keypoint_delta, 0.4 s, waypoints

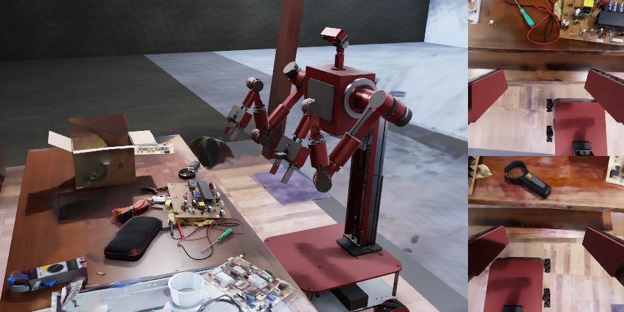R -25 699 2237, -51 84 -20, -36 0 93, 92. L 174 671 1621, -44 88 -17, -36 0 93, 91. Base. Head 0 47. Camera 851, 0 34 94, 100 0 0

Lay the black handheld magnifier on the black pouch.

R500500500500500500500500500 L500500500 B515486500 E500500
